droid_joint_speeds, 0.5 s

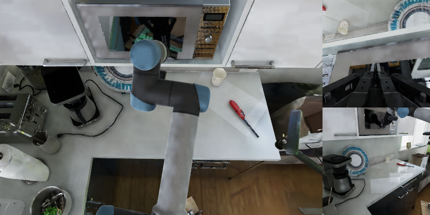R joints -190 -75 55 -114 -93 -177, 730 -8 611, 68 -18 -71, 26 97 0, 3. Camera 176 0 1220, 46 0 -89, 1 -100 0

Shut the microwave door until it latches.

[-0.02, -0.09, 0.10, 0.00, 0.01, -0.01, 0.04]
